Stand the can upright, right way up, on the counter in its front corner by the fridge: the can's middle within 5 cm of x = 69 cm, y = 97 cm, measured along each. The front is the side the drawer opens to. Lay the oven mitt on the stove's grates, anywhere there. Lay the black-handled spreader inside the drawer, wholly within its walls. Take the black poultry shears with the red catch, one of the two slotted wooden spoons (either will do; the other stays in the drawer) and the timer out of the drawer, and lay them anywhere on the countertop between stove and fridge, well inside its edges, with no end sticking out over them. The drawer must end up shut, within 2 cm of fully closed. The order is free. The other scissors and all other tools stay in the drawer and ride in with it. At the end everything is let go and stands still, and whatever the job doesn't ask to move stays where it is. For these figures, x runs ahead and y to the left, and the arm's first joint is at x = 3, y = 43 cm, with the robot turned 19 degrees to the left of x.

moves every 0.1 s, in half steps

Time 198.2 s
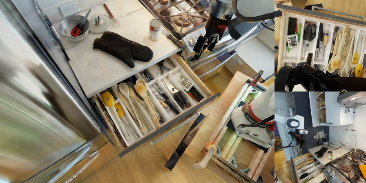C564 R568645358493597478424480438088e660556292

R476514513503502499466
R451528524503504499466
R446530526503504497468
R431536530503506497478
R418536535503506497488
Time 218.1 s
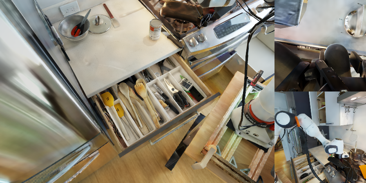C564 R605705464499600502423501436052e617572366

R479354479498500499538
R453378469501498503535
R432414462503500503526
R417456455505502504517
R433488454501502503508
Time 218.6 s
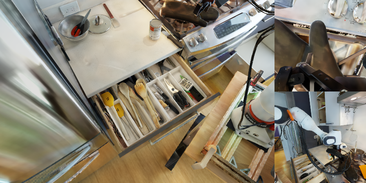C564 R594687464495600506425499434089e619565357

R431500459505504504500
R426502466508504506500
R417502466512506508500
R429498467510504507500
R426498466509504509500
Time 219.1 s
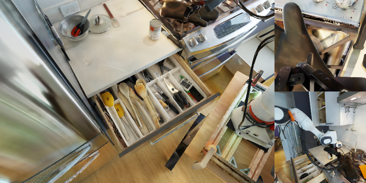C564 R580687461490599511425500433088e616564355

R424496465509504509500
R415494465511506510500
R432496466509506509500
R427496466509504509500
R426496466509504509500
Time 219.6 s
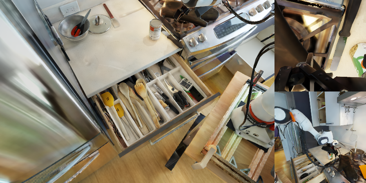C564 R565687459484597518426500433088e613564353

R417496466511504510500
R429498467507504508500
R427500468509504509500
R426502470509504509500
R425504472509504509500
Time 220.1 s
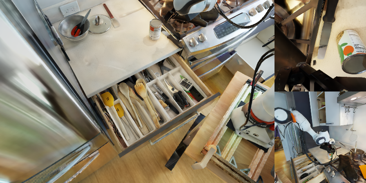C564 R550686456478594525426500433088e610564352

R429508473507504508500
R452510480504506506500
R461512484503506503500
R468512488503506503500
R466512487503504503500
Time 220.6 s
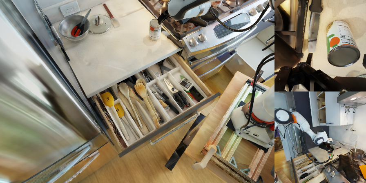C564 R542685453474592528426500433088e608565351

R466512487
R470512488503504503500
R472512489
R474512490
R472512489501504503500
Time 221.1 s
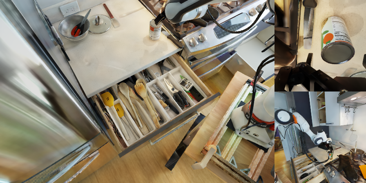C564 R537685452473591531426500433088e606565351

R474510490
R479510493
R485510493
R489510495
R489510495
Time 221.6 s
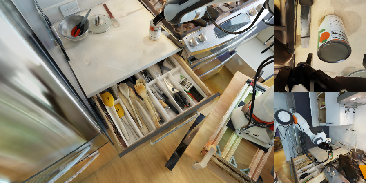C564 R535686452472591531425500433088e605566351

R491510496
R494506499
R499504502
R502500505
R504498506
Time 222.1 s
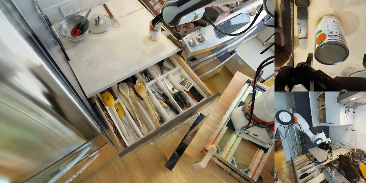C564 R534687451472591531425499434088e604566351

R503498503
hold
hold
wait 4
R493524510
R486542520
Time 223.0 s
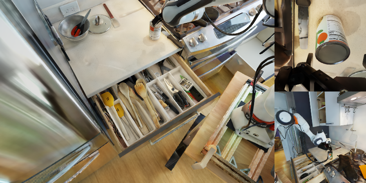C564 R534688452472591531425500434088e604567352

R482550525
R478552527
R478548527
R479540526
R480530519
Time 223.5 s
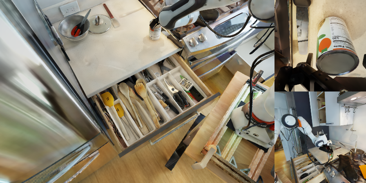C564 R532697455474591531424500434088e600573357

R482522516
R483518514
R486516511
R486516511
R487516509
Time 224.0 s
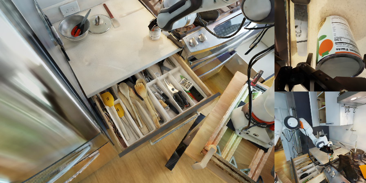C564 R530700457474591531425501434088e598576359

R487514509
R490510508
R490504507
R494502504
R494498504
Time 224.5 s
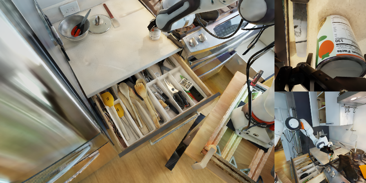C564 R529702458474591531425501434088e597578360

R495498502
R495498502
R497500501
R499500502
hold
hold
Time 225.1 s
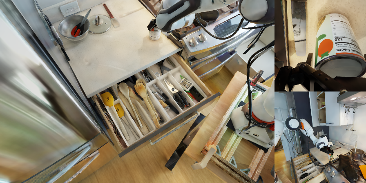C564 R529702458473591531424500435088e597578361

hold
hold
hold
hold
hold
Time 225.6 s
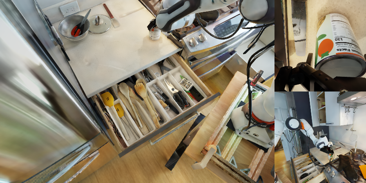C564 R529702458472591531425500434088e597578361

R500500500502500501460
R500500500500500500460
R501500498500500500460
R501502498500500500460
R501502498500500500460
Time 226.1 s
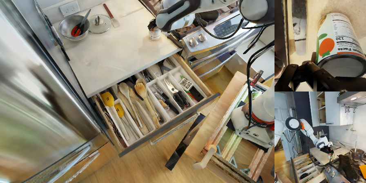C564 R529702458472591532425500434076e597577361

R501502498500500500460
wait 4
R499470497
R498436495
R471414473500498500490
R441392451500494500490
R426402432498492499490
R421422424498492499490
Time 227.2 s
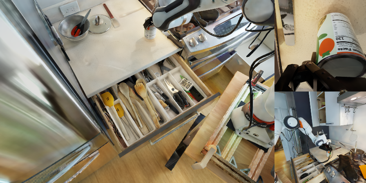C564 R521695454470590531427499431076e597575357

R429446425497492497490
R460464448498496495490
R466470455498496495490
R461468456500496496490
R450466450500494496490
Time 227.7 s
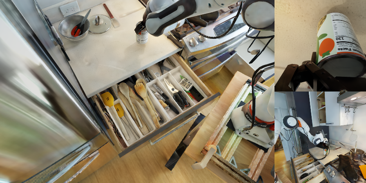C564 R507692442467590528432498426076e593574352

R459466459500496496490
R451466458500494496490
R447466458502494496490
R437466455502494496490
R449466468
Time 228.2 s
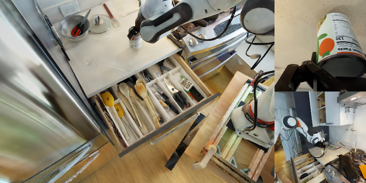C564 R497692431466590526437498422076e590574348

R445470466502496496490
R441472466502496496490
R432474462502494496490
R444474474
R441474470502496496490
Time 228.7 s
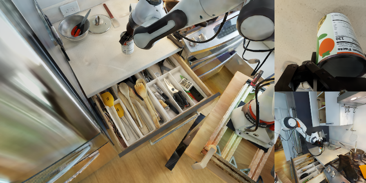C564 R486691422464590524441498419076e587575346

R437474469503496495490
R429474463503494495490
R442474473502496496490
R438474471503496497490
R436474471503496497490
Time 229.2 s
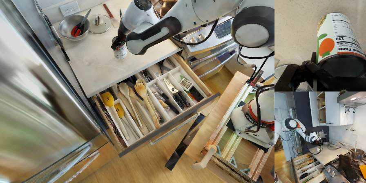C564 R475691413463590521446498416076e582578343

R426474464504494495490
R440474472503496495490
R435474470502496496490
R433474469503496497490
R426474464503494497490
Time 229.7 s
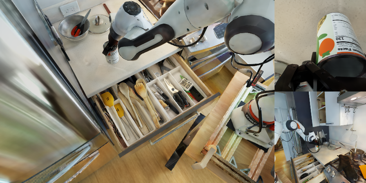C564 R463691404462590519451498413076e578581341

R440474472504496495490
R435474470504496495490
R429474467503496497490
R421472461503494497490
R436474472
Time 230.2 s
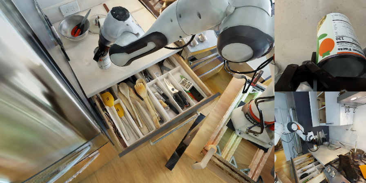C564 R452691395461591517456498410076e573586338

R433476469503496497490
R430478465503496497490
R422480459503496497490
R436478471503498497490
R448496480
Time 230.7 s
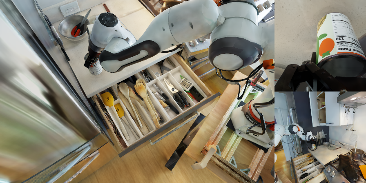C564 R441692386460591514461497408076e568592336

R460510492506502496490
R466518497506502496490
R471514500506502496490
R477508502505504498490
R481500507505504498490
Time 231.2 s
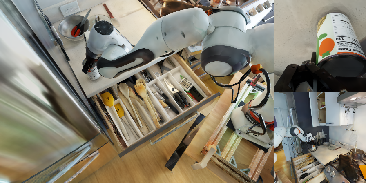C564 R438700383461591513462497408076e565598336

R485494508505504498490
R487490509506504501490
R487482509506504501490
R489488510506504501490
R490494508506504501490
R490500508506504501490
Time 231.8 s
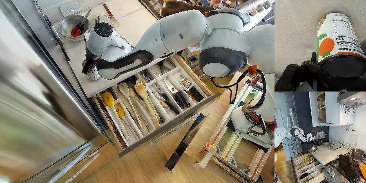C564 R437702384461591514462497408076e564600336

R490500508507504499490
R490500508505504498490
R491500509505504498490
R492500507505504498490
R495500506505504498490
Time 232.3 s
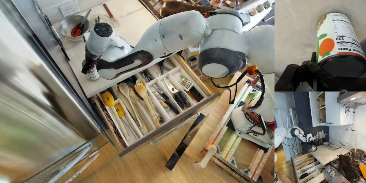C564 R436702384460591514462498408076e564601336

R495500506505504498490
R497500507503504497490
R497500505
R497500505
R500500504
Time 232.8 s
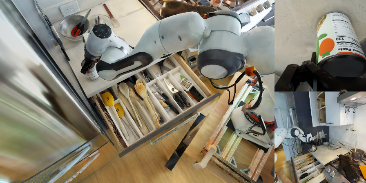C564 R435702384461590516461499408076e564602336

hold
R504500502
R504500502
R505498503
R505500503
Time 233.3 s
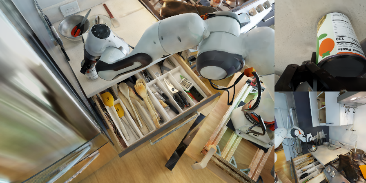C564 R435702385461591516460500408076e563602336

R504500500500500500514
R504500500500500500512
R504500500500500500512
R503498497500500500507
R503498495
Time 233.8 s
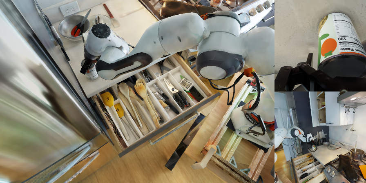C564 R436702385462591517460500408088e563602336

R501498494
R501498494
R501498494
R503498495
R502498496
hold
R516470494
R527444488
R547406480
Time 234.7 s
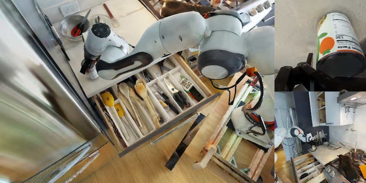C564 R436699384461591517460500408088e565599335

R564378472
R584398462498504499460
R603428453497510497460
R610462452498514495460
R612492453498516495460
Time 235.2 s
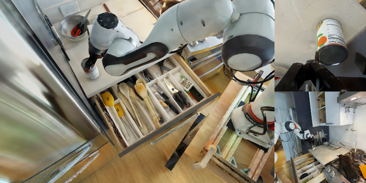C564 R448685378464592517456500410061e573582330

R608506453499518497470
R604514456498520499479
R602514455497520501489
R600512456497520501500
R597508457497520501500
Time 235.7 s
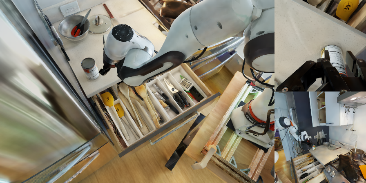C564 R464690371469593519446500416036e579573324

R595506456497520501500
R594504455497520501500
R591504456497520501500
R589506455498520504500
R586508456498520504500
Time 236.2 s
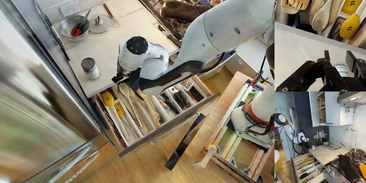C564 R481694363475594522435500424036e586567318

R586510456497520503500
R582516456497520503500
R578520459497520503500
R573524461497520503500
R568532463497518503500
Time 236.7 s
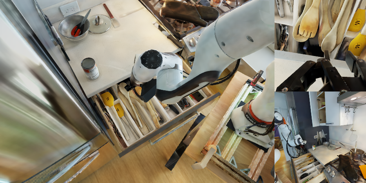C564 R500702354482596523424502435036e591563313

R562538465496518505500
R557542467496518505500
R551550471496520505500
R540552476498518504500
R527552484500516504500
